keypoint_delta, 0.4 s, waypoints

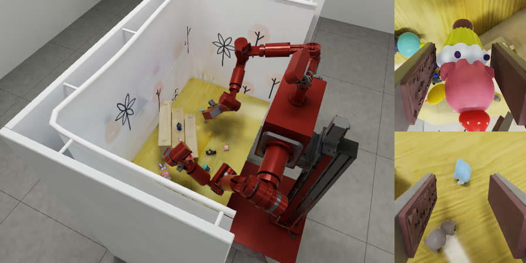R 58 1239 1069, -44 72 53, 77 0 63, 37. L -33 1218 718, 23 84 49, -81 -11 58, 39. Camera 1302, 0 80 59, 100 0 0

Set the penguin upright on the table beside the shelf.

R500500500504500503497500497 L447540469551483505533470515
